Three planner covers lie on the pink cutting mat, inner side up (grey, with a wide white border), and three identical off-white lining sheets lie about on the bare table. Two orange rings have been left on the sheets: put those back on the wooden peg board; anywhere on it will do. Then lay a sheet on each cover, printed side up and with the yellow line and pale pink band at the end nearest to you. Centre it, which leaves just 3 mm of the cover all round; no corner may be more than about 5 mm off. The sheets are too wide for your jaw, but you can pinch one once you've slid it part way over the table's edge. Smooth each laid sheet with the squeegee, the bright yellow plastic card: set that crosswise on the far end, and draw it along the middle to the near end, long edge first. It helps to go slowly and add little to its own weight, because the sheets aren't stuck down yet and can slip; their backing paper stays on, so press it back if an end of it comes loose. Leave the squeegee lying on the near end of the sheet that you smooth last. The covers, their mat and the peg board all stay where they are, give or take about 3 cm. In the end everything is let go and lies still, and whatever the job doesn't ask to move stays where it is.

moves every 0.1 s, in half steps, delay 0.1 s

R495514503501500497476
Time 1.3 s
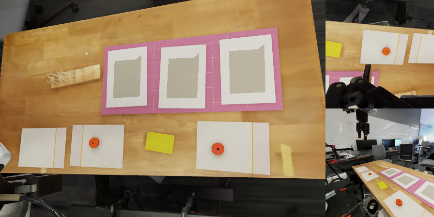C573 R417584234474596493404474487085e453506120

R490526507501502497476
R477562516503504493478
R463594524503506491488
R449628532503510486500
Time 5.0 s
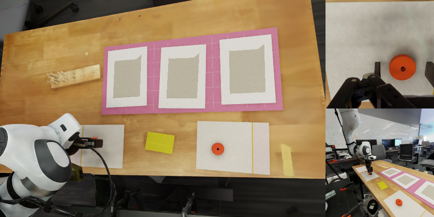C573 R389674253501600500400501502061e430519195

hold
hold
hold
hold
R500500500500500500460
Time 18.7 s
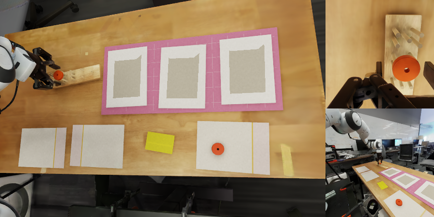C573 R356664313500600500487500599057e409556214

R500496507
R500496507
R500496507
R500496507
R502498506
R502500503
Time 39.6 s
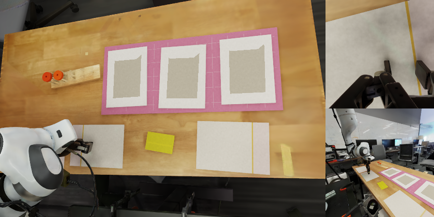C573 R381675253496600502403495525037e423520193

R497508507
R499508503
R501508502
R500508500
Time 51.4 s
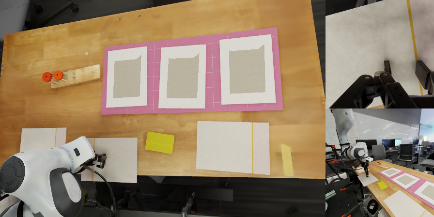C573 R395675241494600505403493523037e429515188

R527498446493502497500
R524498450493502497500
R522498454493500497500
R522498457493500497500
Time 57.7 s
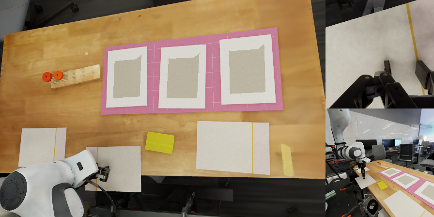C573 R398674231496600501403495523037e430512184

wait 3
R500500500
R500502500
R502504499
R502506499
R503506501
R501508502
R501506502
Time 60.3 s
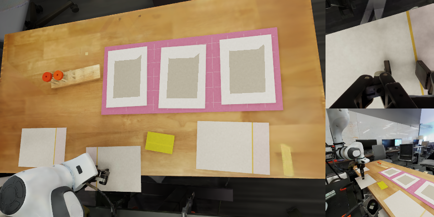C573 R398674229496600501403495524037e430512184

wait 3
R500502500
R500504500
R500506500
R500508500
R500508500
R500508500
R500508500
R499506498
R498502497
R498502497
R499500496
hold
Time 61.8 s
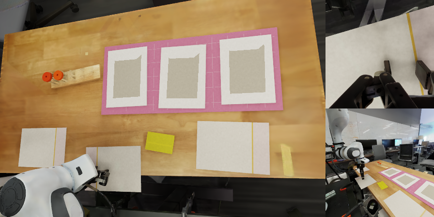C573 R398674229496600501403495523037e430512183

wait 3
R499492498
R499488498
R499472503
R502458506
R508452519
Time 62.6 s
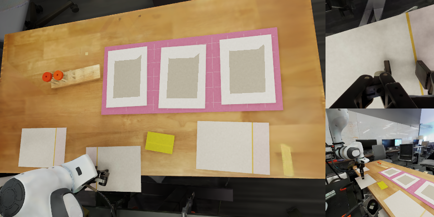C573 R398673230495600502403495524037e431511182

R514452529
R521476534
R520500537
R513526527496496498500
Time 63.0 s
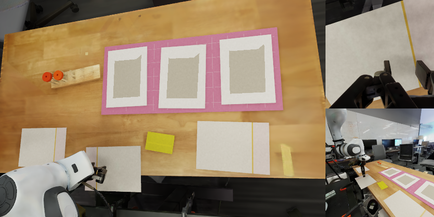C573 R399668234495600504404494526037e433509179

R507542517494494499500
R503546512496494498500
R503544515497494499500
R501536516497494499500
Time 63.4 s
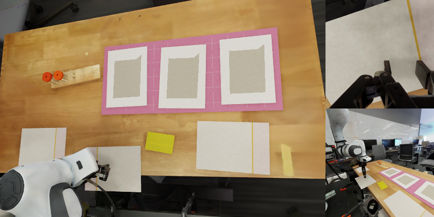C573 R400672234495600502404495527037e432511182

R499528517499492498500
R499520517500492500500
R499514517500492500500
R500510514500492500500
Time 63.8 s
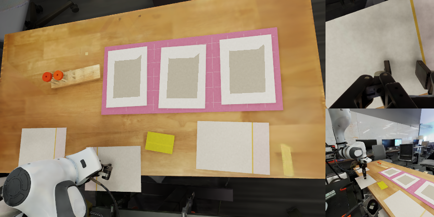C573 R400674234495600502404495527037e431513185

R500510514500492500500
R500510514500492500500
R501508512500494500500
R502508511
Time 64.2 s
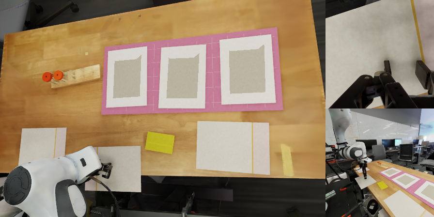C573 R400675235495600502403495525037e431513186

R503506505
R502504503
R503504501
R503504501
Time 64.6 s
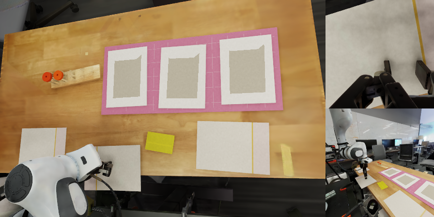C573 R400675236495600502403495524037e431513186

R502504499
R502504499
R502504499
R502504499
R502504499
R502504499
R502504499
R501502497
R501502494
R502500492
R504498488
R503498486
R503496483
R503496483
R503496483
R503496483
R503496483
R503496483
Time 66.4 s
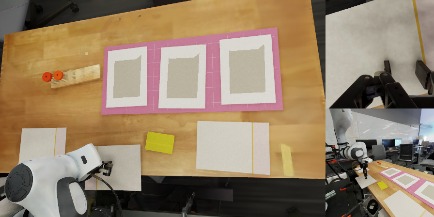C573 R400675236495600502403495524037e431513186

R503496483
R503496483
R503496486
R502498492
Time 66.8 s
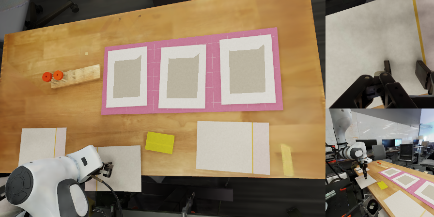C573 R401675234495600502403495524037e431513186

R501496497
hold
R498496504
R498496504
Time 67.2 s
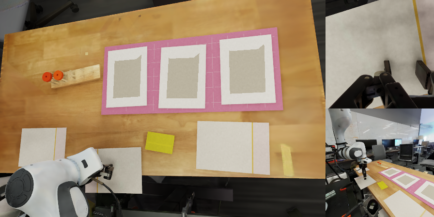C573 R401675233495600502403495523037e431513185

R498496504
R498496504
R498496504
R498498504
R496498505
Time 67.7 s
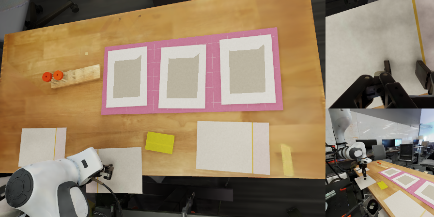C573 R401675233495600502403495523037e431513185

R497498507
R498492504
R498486504
R491472494492500496500
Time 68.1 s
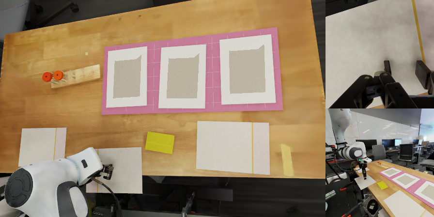C573 R401674233495600502403495524037e432512184

R484460484486498490500
R463448467474494479500
R443442454464492468500
R423450439457486454500
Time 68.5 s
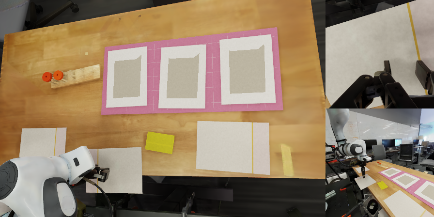C573 R399668228504599488403507522037e431510180

R411462432455482443500
R416490436460480433500
R422518444464480428500
R438554465474482428500
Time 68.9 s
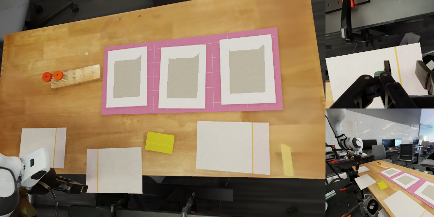C573 R386658213539586467410543506037e421514180

R452580482482484433500
R470596506490488446500
R484600523497490459500
R493590533501494473500
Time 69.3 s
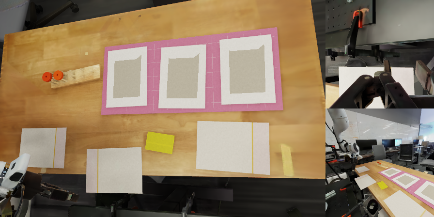C573 R382667210559571463422563498037e408526189

R493578533502492482500
R489562524504492488500
R494548523506492491500
R498534523506494494500
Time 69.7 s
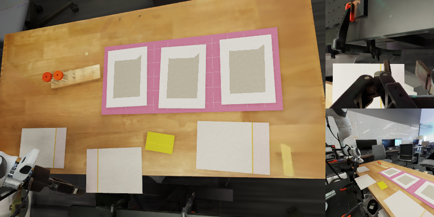C573 R381673211563568463425566496037e403533193

R501528523506496494500
R503524519506496494500
R503524519506496494500
R504526517506494494500
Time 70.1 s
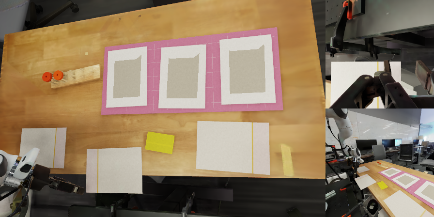C573 R380673212563568463425567496037e402535194

R504526517506494494500
R503524512504496495500
R500518507
R499510506
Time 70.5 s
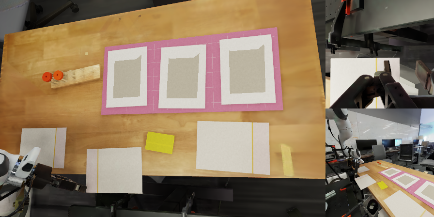C573 R381676213565567465427569496037e400537194

R499502506
R499498503
R500496500
R502496499
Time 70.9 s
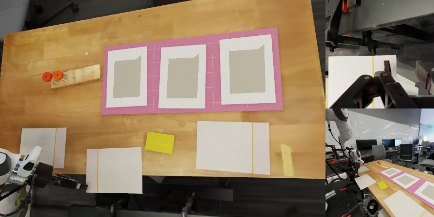C573 R381677214566567466428569496037e399538194

R502496496
R502496496
R502496496
R502496496
R502496496
R502496496
R508496497
R512496497
R523498499
R533498499
R541500504
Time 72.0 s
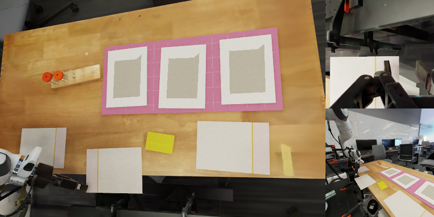C573 R383676213566567465428569496037e400537194

R545502506
R538504506
R529504504
R517504503499496506500
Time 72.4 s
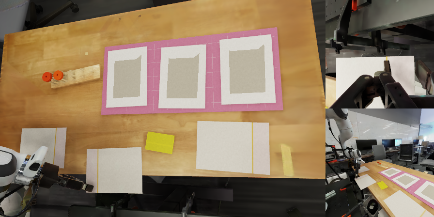C573 R388676214566566465429570498037e402535194

R509502503499496506500
R504504502499496506500
R502504503499496506500
R502504503499496506500
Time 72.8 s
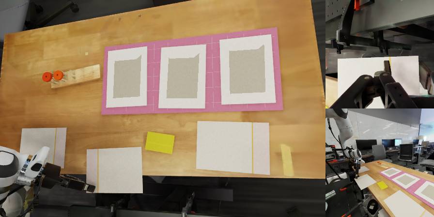C573 R389676213566566465429570498037e402534194

R501504504499496506500
R502504503
R502502503
R502502503
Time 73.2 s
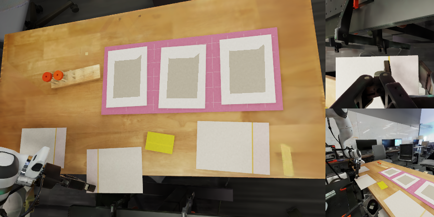C573 R389676214565568466427568496037e403534194

hold
hold
hold
hold
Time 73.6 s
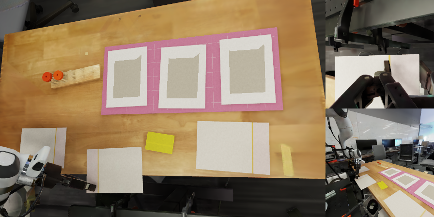C573 R389676214565568466427568496037e403534194

hold
R500494500500500500480
R500488500500500500480
R500482500500500500483
R499478498500500500492
